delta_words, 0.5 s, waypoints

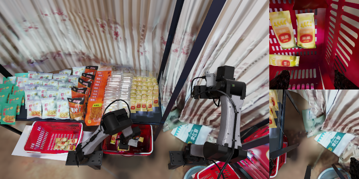R 380 663 428, -2 89 46, 100 1 1, 94. L -59 1150 275, -13 99 -6, -6 -7 -100, 56. Camera 1415, 2 83 56, 100 -2 0

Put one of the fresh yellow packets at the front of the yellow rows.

R right 0 tipaway 0 open 1 L right 7 down 79 away 4 tipnear 2 cw 1 tipright 5 open 1
